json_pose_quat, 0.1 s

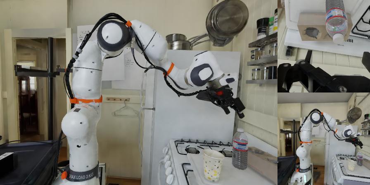R 695 -24 335, 55 -8 -83, 12 99 -2, 87. Camera 90 -614 476, 20 98 -7, 98 -20 4
{"arm": {"position": [0.695, -0.024, 0.335], "rotation": [0.289, 0.053, 0.955, -0.025], "gripper": 0.087}}

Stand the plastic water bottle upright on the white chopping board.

{"arm": {"position": [0.691, -0.018, 0.333], "rotation": [0.277, 0.047, 0.959, -0.016], "gripper": 0.086}}
